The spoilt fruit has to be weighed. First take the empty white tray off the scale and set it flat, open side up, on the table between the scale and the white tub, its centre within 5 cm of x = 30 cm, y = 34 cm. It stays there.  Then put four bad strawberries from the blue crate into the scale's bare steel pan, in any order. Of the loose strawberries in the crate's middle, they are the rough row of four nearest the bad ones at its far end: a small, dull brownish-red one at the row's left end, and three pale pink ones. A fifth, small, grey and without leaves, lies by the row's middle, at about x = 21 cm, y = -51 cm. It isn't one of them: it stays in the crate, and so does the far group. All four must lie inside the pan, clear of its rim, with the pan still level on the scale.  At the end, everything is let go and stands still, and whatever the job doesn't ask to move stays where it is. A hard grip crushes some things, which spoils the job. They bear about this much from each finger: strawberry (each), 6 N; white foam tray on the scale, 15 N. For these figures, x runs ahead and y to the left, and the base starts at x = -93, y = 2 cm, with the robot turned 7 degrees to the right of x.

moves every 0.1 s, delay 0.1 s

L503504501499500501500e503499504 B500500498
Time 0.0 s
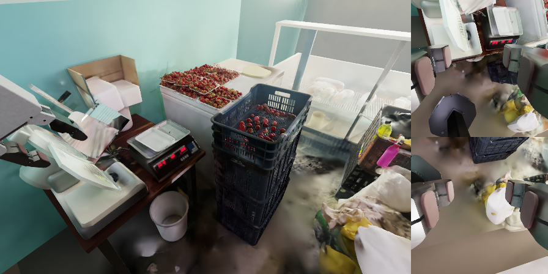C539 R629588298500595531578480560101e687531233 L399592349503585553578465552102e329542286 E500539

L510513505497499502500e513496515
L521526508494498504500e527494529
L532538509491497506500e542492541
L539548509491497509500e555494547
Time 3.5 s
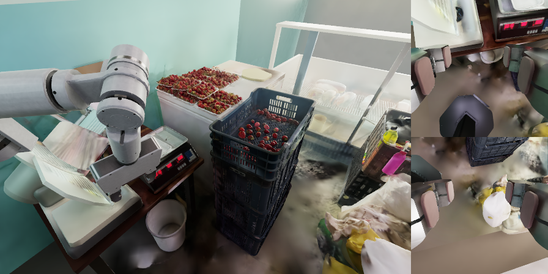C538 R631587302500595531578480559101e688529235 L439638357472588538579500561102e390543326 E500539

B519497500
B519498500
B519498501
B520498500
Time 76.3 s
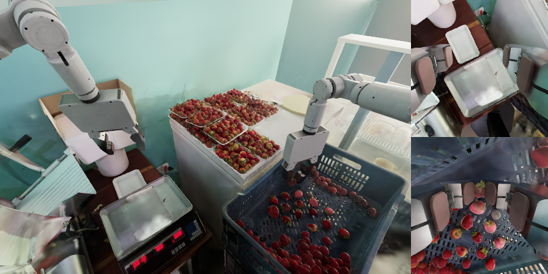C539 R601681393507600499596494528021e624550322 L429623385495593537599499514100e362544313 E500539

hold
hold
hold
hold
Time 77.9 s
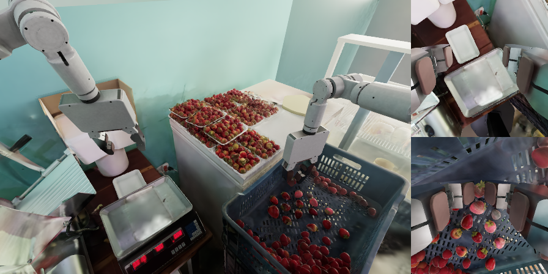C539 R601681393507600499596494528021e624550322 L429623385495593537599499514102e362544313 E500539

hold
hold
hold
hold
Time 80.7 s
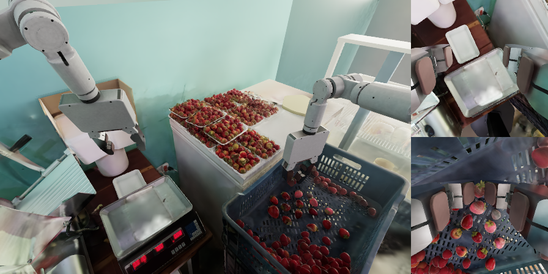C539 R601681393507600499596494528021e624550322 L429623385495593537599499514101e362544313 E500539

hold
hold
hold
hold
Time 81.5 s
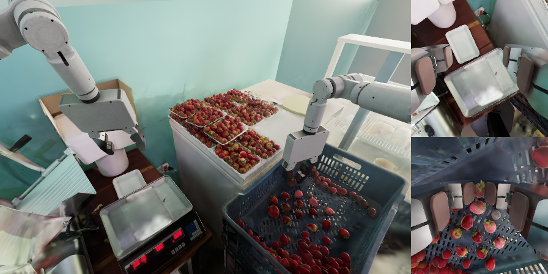C539 R601681393507600499596494528021e624550322 L429623385495593537599499514101e362544313 E500539

hold
hold
hold
hold
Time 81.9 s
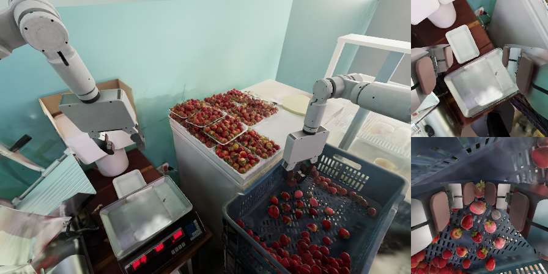C539 R601681393507600499596494528021e624550322 L429623385495593537599499514101e362544313 E500539

hold
hold
hold
hold
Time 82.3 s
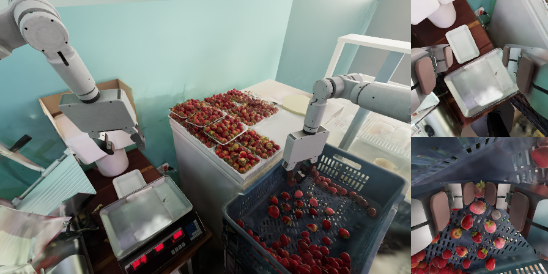C539 R601681393507600499596494528021e624550322 L429623385495593537599499514102e362544313 E500539

hold
hold
hold
hold
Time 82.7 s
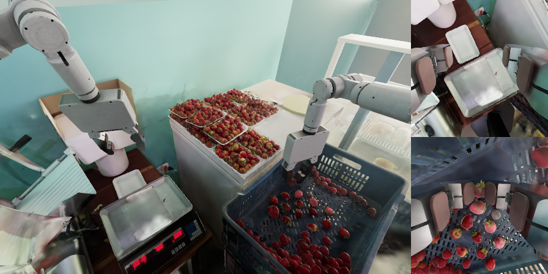C539 R601681393507600499596494528021e624550322 L429623385495593537599499514100e362544313 E500539

hold
hold
hold
hold
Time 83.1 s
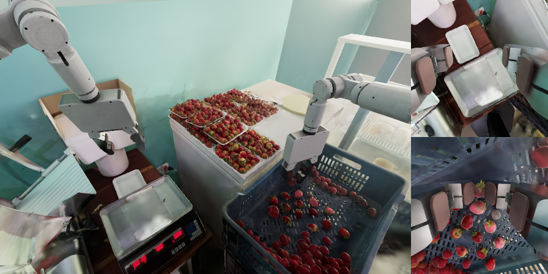C539 R601681393507600499596494528021e624550322 L429623385495593537599499514102e362544313 E500539

hold
hold
hold
hold
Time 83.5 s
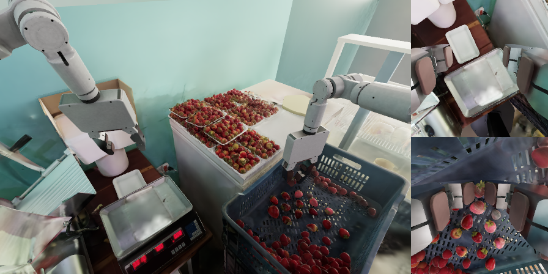C539 R601681393507600499596494528021e624550322 L429623385495593537599499514100e362544313 E500539

hold
hold
hold
hold
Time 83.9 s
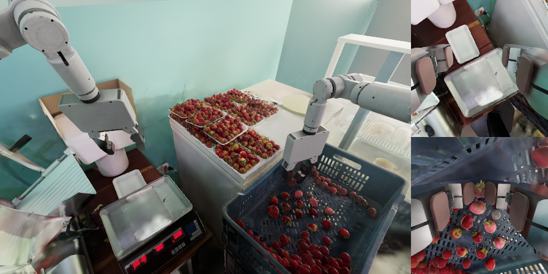C539 R601681393507600499596494528021e624550322 L429623385495593537599499514102e362544313 E500539

hold
hold
hold
hold
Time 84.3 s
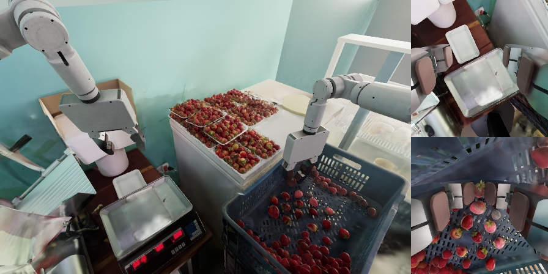C539 R601681393507600499596494528021e624550322 L429623385495593537599499514101e362544313 E500539

hold
hold
hold
hold
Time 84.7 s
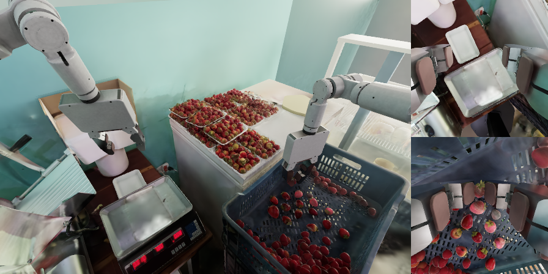C539 R601681393507600499596494528021e624550322 L429623385495593537599499514101e362544313 E500539

hold
hold
hold
hold
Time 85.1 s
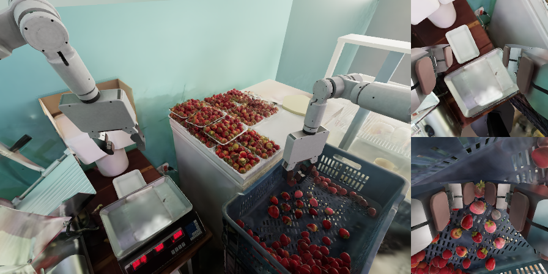C539 R601681393507600499596494528021e624550322 L429623385495593537599499514102e362544313 E500539

hold
hold
hold
hold
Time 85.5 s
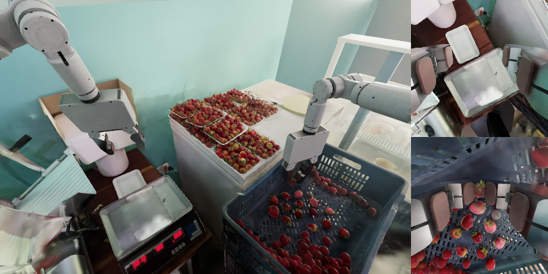C539 R601681393507600499596494528021e624550322 L429623385495593537599499514100e362544313 E500539

hold
hold
hold
hold
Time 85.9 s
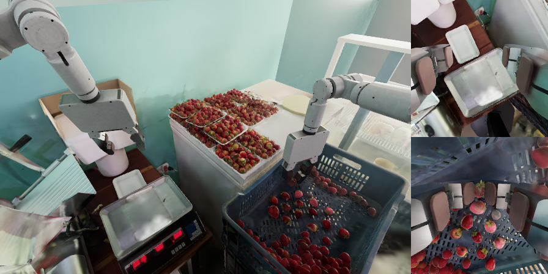C539 R601681393507600499596494528021e624550322 L429623385495593537599499514102e362544313 E500539

hold
hold
hold
hold
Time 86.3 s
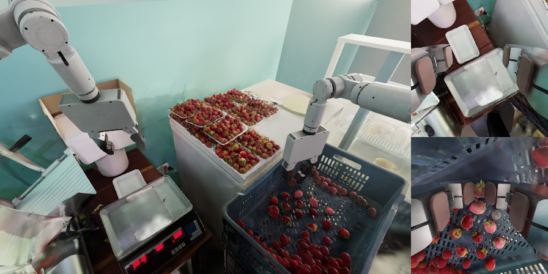C539 R601681393507600499596494528021e624550322 L429623385495593537599499514100e362544313 E500539

hold
hold
hold
hold
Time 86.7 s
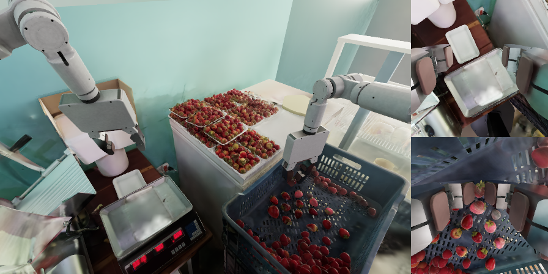C539 R601681393507600499596494528021e624550322 L429623385495593537599499514102e362544313 E500539

hold
hold
hold
hold
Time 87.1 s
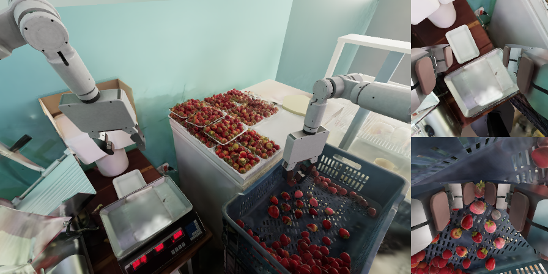C539 R601681393507600499596494528021e624550322 L429623385495593537599499514101e362544313 E500539

hold
hold
hold
hold
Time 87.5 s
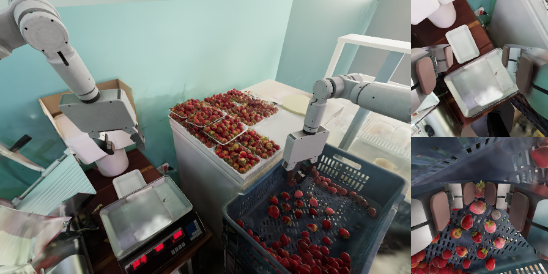C539 R601681393507600499596494528021e624550322 L429623385495593537599499514102e362544313 E500539

hold
hold
hold
hold
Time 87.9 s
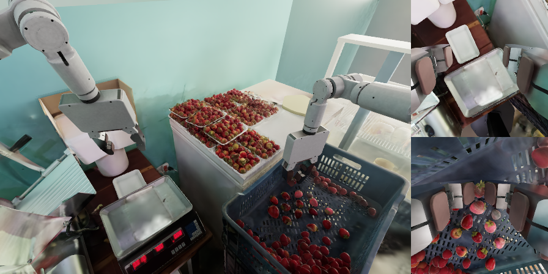C539 R601681393507600499596494528021e624550322 L429623385495593537599499514101e362544313 E500539

hold
hold
hold
hold
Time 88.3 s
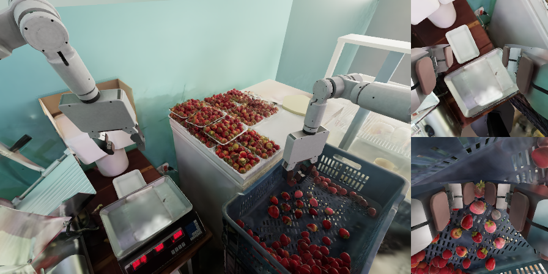C539 R601681393507600499596494528021e624550322 L429623385495593537599499514100e362544313 E500539

hold
hold
hold
hold
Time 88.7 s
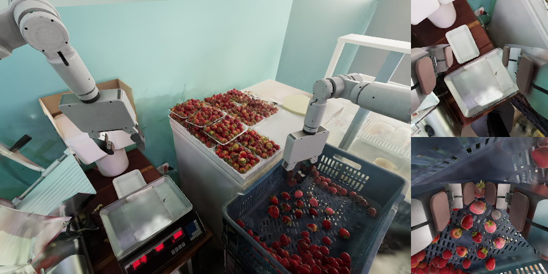C539 R601681393507600499596494528021e624550322 L429623385495593537599499514102e362544313 E500539

hold
hold
hold
hold
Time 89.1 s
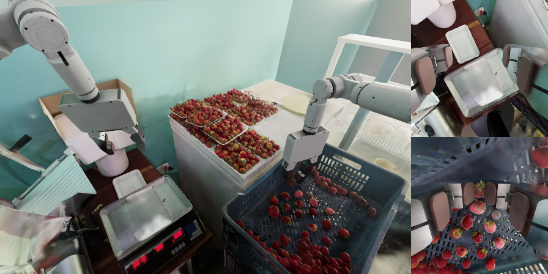C539 R601681393507600499596494528021e624550322 L429623385495593537599499514100e362544313 E500539

hold
hold
hold
hold
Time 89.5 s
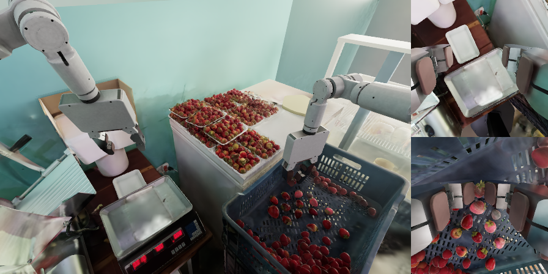C539 R601681393507600499596494528021e624550322 L429623385495593537599499514102e362544313 E500539

hold
hold
hold
hold
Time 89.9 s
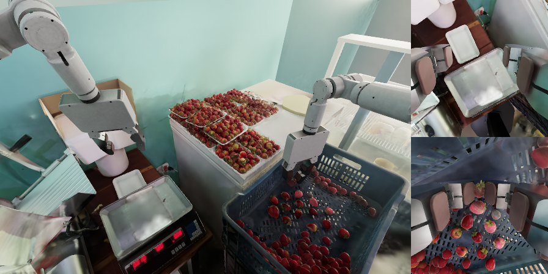C539 R601681393507600499596494528021e624550322 L429623385495593537599499514100e362544313 E500539

hold
hold
hold
hold
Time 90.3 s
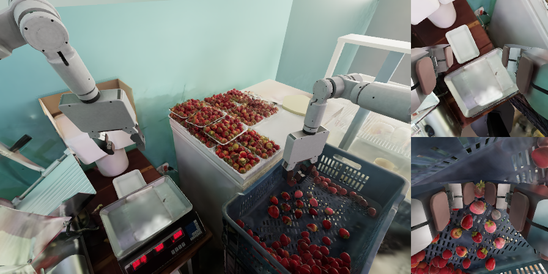C539 R601681393507600499596494528021e624550322 L429623385495593537599499514102e362544313 E500539

hold
hold
hold
hold
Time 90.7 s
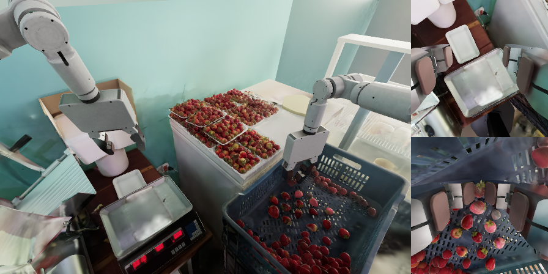C539 R601681393507600499596494528021e624550322 L429623385495593537599499514102e362544313 E500539

hold
hold
hold
hold
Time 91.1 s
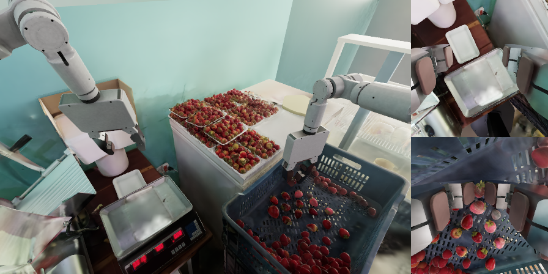C539 R601681393507600499596494528021e624550322 L429623385495593537599499514100e362544313 E500539

hold
hold
hold
hold
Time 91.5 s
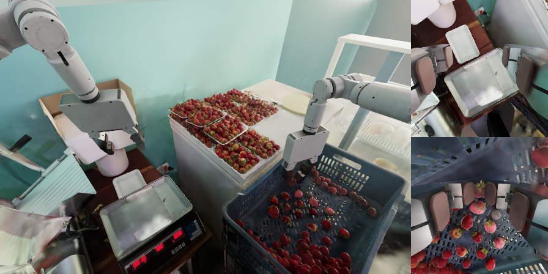C539 R601681393507600499596494528021e624550322 L429623385495593537599499514102e362544313 E500539

hold
hold
hold
hold
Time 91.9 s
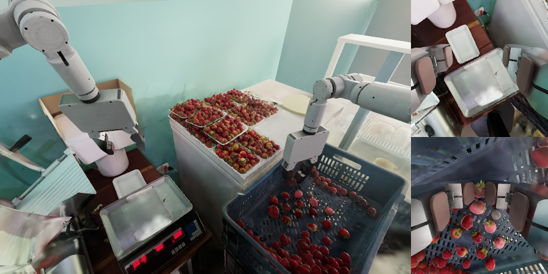C539 R601681393507600499596494528021e624550322 L429623385495593537599499514100e362544313 E500539

hold
hold
hold
hold
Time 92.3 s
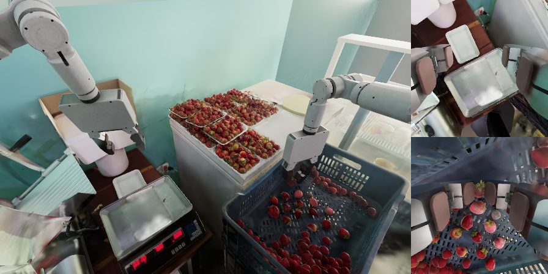C539 R601681393507600499596494528021e624550322 L429623385495593537599499514102e362544313 E500539

hold
hold
hold
hold
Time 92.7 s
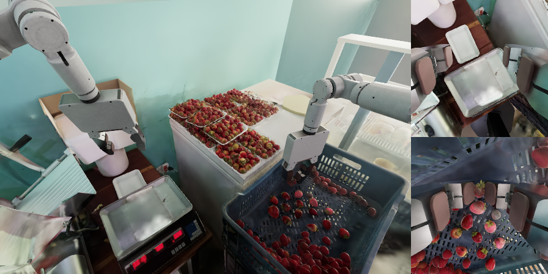C539 R601681393507600499596494528021e624550322 L429623385495593537599499514100e362544313 E500539

hold
hold
hold
hold
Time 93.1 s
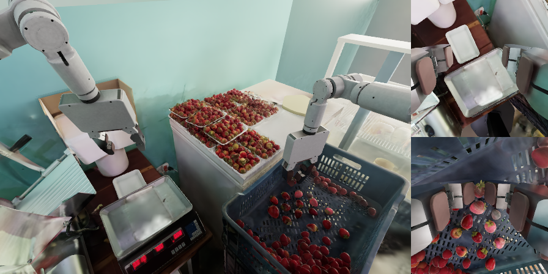C539 R601681393507600499596494528021e624550322 L429623385495593537599499514102e362544313 E500539

hold
hold
hold
hold
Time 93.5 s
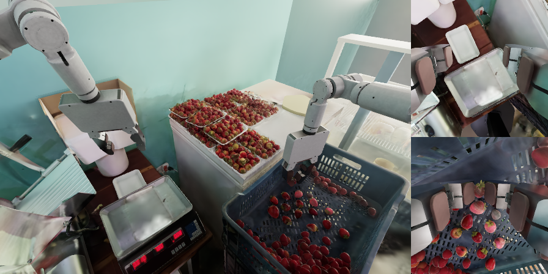C539 R601681393507600499596494528021e624550322 L429623385495593537599499514101e362544313 E500539

hold
hold
R497497498e500499500
R491490494499499501500e503493498
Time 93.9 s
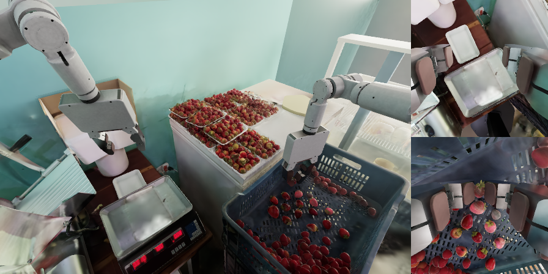C539 R601680392507600499596494528021e625548322 L429623385495593537599499514100e362544313 E500539

R483480488499497503500e508485495
R477470483500496504500e515477491
R471461477500495505500e520472488
R468453472501494506500e522469484
